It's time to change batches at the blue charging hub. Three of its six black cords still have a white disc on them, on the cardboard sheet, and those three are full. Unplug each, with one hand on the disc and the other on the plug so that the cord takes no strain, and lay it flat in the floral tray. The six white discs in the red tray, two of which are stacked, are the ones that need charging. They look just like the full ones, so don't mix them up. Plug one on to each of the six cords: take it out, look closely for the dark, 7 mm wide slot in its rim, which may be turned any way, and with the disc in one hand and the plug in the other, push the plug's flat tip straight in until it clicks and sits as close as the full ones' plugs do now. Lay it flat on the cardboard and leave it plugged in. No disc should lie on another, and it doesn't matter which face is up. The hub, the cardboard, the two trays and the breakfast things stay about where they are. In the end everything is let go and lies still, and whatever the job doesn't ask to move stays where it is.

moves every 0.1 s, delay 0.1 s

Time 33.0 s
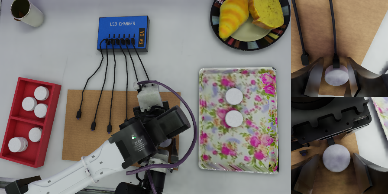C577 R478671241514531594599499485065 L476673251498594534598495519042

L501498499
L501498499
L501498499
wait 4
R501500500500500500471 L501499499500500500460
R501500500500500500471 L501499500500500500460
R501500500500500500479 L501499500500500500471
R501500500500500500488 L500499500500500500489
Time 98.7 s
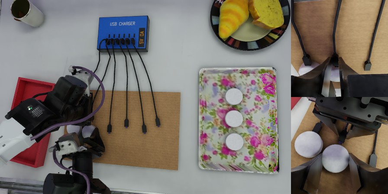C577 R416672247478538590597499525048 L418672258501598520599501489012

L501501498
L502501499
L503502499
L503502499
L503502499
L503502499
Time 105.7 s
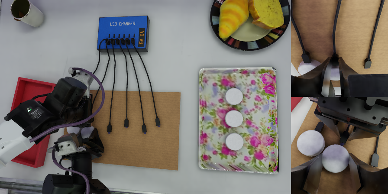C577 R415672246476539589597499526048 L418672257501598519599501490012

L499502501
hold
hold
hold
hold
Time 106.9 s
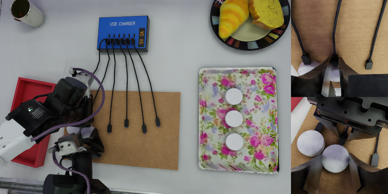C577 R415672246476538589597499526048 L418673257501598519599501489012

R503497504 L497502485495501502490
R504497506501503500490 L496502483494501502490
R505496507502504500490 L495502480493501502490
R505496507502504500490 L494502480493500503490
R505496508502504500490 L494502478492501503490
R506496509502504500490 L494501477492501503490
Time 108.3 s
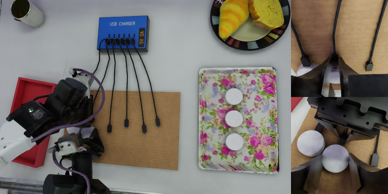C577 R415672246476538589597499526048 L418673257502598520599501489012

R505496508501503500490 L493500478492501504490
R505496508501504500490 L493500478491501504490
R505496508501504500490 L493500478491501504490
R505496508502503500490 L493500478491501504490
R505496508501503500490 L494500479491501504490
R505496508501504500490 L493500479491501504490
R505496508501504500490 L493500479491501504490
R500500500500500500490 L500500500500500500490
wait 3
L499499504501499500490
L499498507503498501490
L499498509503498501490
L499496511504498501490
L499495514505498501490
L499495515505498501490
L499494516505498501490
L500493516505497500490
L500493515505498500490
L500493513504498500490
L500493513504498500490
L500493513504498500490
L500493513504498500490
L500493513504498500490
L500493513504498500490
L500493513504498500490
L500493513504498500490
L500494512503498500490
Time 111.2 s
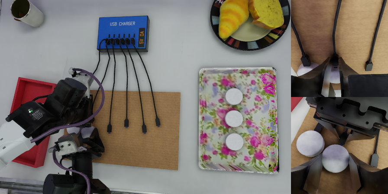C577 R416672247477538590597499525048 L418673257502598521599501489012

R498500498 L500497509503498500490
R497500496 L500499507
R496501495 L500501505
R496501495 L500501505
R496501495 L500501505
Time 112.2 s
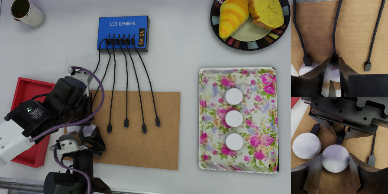C577 R417672247478538590597498524048 L418672259501598522600502490012

R497500498 L501499503
R497500498 L501499503
R497500498 L501499503
R497500498 L502499503
R497500498 L502499503
R498500498 L502499502
R497500498 L502499502
R498500498 L502499502
R498500498 L502499502
R498500498 L502500502
L501500502
L501500502
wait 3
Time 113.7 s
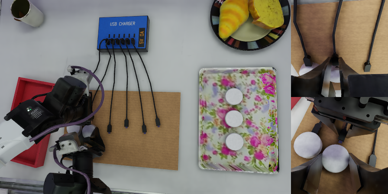C577 R416672247478538590597499525048 L418672259501597523600501490012

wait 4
L501500498499500499490
L501501496498500499490
L501501494497500499490
L501502493497500499490
L500502491496500499490
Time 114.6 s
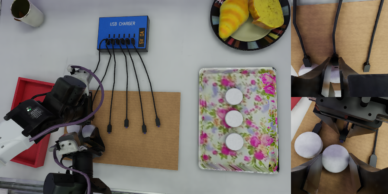C577 R416672247477538590597499525048 L418672259502597522600500491012

L499502490495500500490
L499502490496500500490
L498502491496500501490
L497502491496500501490
L497502491496500501490
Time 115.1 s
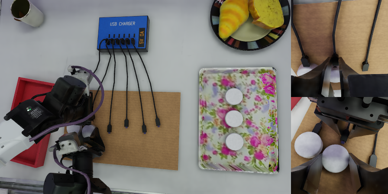C577 R416672247477538590597499525048 L419672259503598522600499491012

L497502491496500501490
L497502492496500501490
L498502493
L498502495
L498501496
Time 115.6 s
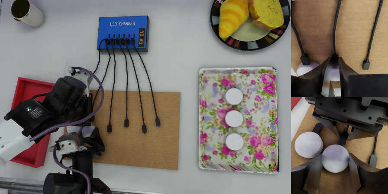C577 R416672247477538590597499525048 L419672258503598520600499491012

L498501497
L499501498
L499501498
L499501498
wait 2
R501500502 L499500496
R502500502 L499501494498500501490
R502499503500501500490 L498501492497500501490
R503499504 L498501490496501501490
R504499505501502500490 L497501487495501501490
R504499506 L497501485494501501490
R504498506 L496501482493501501490
R505498507501503500490 L496501480491501502490
R506498508501503500490 L496501478491501502490
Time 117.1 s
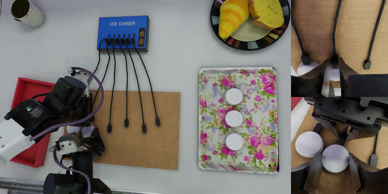C577 R416672247477538590597499525049 L418672257502598519600500491012

R507498509501504500490 L496501476490501502490
R507498510501504499490 L495501477491501502490
R507498510501504499490 L496501478491501502490
R507498510501504499490 L496501478491501502490
R507498510501504499490 L496501478491501502490
R507498510501504499490 L496501478491501502490
R507498510501504499490 L496501478491502502490
R507498509501504499490 L495501479491502502490
R507498509501504499490 L495501479491502502490
R507498509501504499490 L496501480492502502490
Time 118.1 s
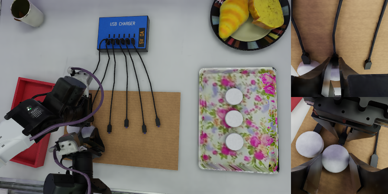C577 R416672246477538589597500526049 L418672256501599516600500492012

R507498509501504499490 L496501485494501501490
R507498509501504499490 L496501485494501501490
R507498509501504499490 L496501485494501501490
R507498509501503499490 L496501485494501501490
R507498509501504499490 L496501485494501501490
R507498509501504499490 L496501485494501501490
R507498509501504499490 L496501485494501501490
R507498509501503499490 L496501485494501501490
R507498509501504499490 L496501485494501501490
R507498509501504499490 L496501485494501501490
R505499507501503499490 L498500493497501501490
R504499505 L499500499500501500490
R504499505501502499490 L500500501501501500490
R503499504 L500499506503500500490
R502500502500501499490 L500499509505500500490
R501500501 L501499512506500500490
L501499512506500500490
R501500500500500499490 L501499513506500500490
R500500498 L500499514507500500490
L500499512506500500490
L500499509505500500490
L500499507504500500490
L500499506503500500490
L500499506503500500490
L500500506503500500490
L500500506503500500490
L500499507503500500490
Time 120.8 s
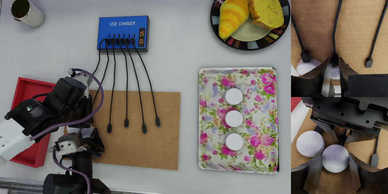C577 R416672246477538589597499526049 L417672255501599516600500491012

L500499507503500500490
L500499507503500500490
L500500507503500500490
L500500507503500500490
L501499506503500500490
L501499506503500500490
L501499506503500500490
L501499506503500500490
L500500506503500500490
L500500506
L501499505
L500500505
L500500505
L500500505
L500499504
L500500503
L500500503
L500500503
L500500503
L500500503
L500500503
L500499503
L500499503
L500499503
R500500500500500500515 L500499503501500500525
R500500500500500500515 L500499503501500500525
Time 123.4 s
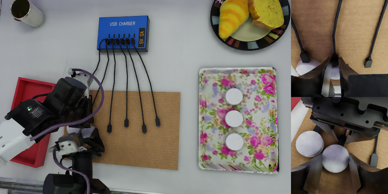C577 R416672246477538590597499525049 L418673256502599516600500491013

R499500500500499500513 L500499503501500500522
R496500499 L502499501
R495500499499497501500 L502499500
R495501499499497501500 L503499499
R495501499499498502500 L502499499
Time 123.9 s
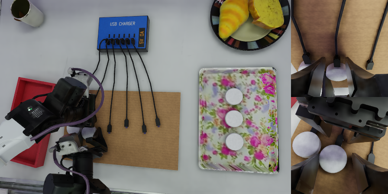C577 R417672247479538590597497523062 L417673256500598518600501491036

R496500498 L503498499
R497500498 L502497499
R498498498499499501500 L502494499500500498500
R500497497 L502491499
R502491496 L500483498502500497500
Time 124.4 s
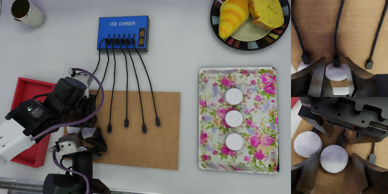C577 R417672247478538590597498524062 L417673256501598518600501491036

R503485494 L499475498503499497500
R511478489499502502500 L491465494503494496500
R517470486500505504500 L482460488502490497500
R531470475501507506500 L466462482499482498500
R544472465502509507500 L452466477496475499500
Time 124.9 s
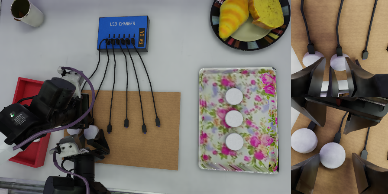C577 R421667243479540589597497524062 L415661256505597524600496496036

R553480457503509506500 L438478472493468498500
R554484457503509506500 L430486470493465498500
R538487468503507506500 L425495466492463497500
R526489478503505505500 L424498465492464496500
R512491491503504505500 L426500466493464495500
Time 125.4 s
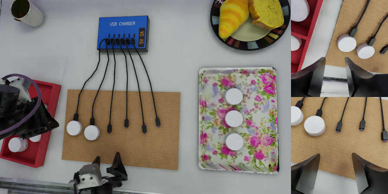C577 R437663227481540590598499521062 L387654249498598521593494537036

R506493497503503504500 L427501466494465495500
R503492500503503504500 L430504469496466495500
R501491500503503504500 L433506471497468495500
R501490500503503504500 L443512475497473496500
R501490500503503504500 L453516479498478496500
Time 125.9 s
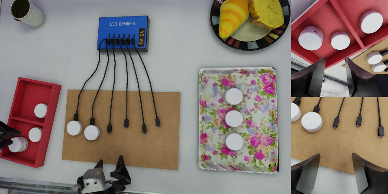C577 R438664226481540590598498521062 L355655240493598516563492577036

R500490500503503504500 L473517483498486497500
R500491500502503504500 L487515488498491497500
R501494501502502503500 L497510494498497498500
R501497501 L500506498
L501504499
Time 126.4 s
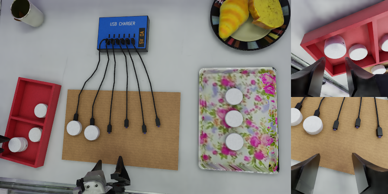C577 R438661226482537591598501519062 L348659236493599513553493585036

L501504499
L501504499
L501504499
L501504499
L501504498
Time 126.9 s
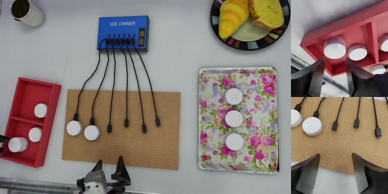C577 R439661226482536591598501519062 L348659236493599513553493585036

L500504498
L500502499
hold
hold
hold
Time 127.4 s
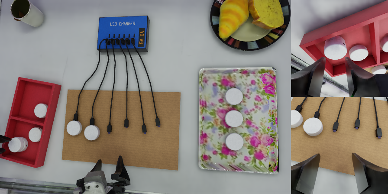C577 R438661226482536591598502519062 L348660235494599511552493585036

L501503501499507500521
L502506501498514500521
L504512501495517499515
L505514501494516499500
L506514501494513498500
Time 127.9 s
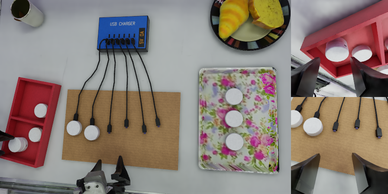C577 R438661226482536591598502519062 L348664235496600507561497579056

L504508502497509499500
L503505502498505499500
L503504501498502499500
L505506501497501499500
L505507500496500498500
